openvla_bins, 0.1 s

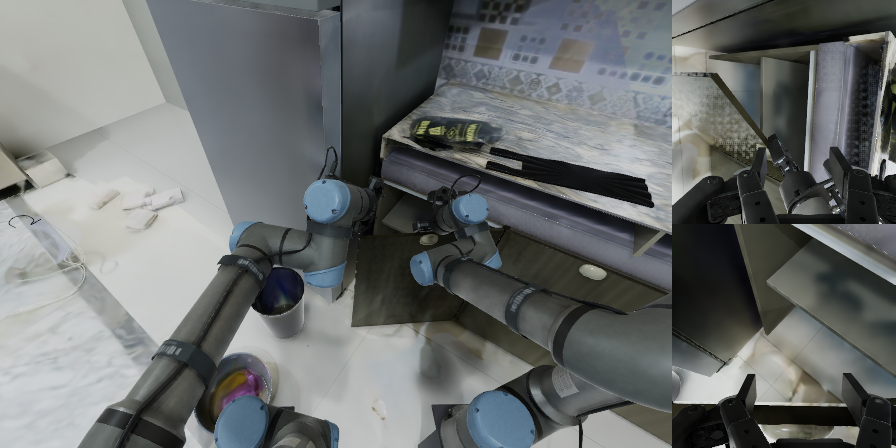R 318 16 1007, -3 17 98, 100 -8 5, 72. L 107 -48 777, 41 -3 91, 33 -93 -17, 54. Camera 1410, -2 -70 -72

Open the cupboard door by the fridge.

129 137 119 127 119 120 209 144 114 124 132 129 126 157
